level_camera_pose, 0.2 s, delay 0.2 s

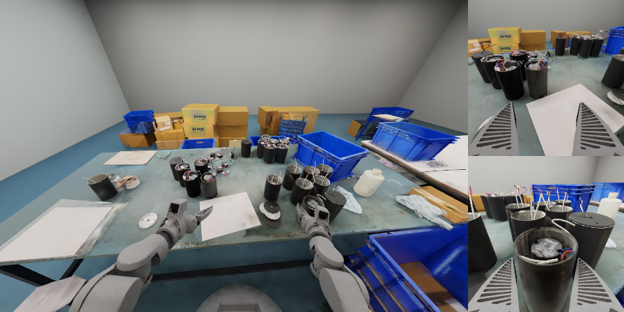R 400 627 438, 38 42 82, 91 -1 -42, 114. L -170 549 404, 17 50 85, 98 0 -20, 119. Base. Camera 733, 0 55 84, 100 1 0
R600657359538542582591499458114 L457637351517550585598500480119 B500500500

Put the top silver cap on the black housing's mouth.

R595654352538542583591500459119
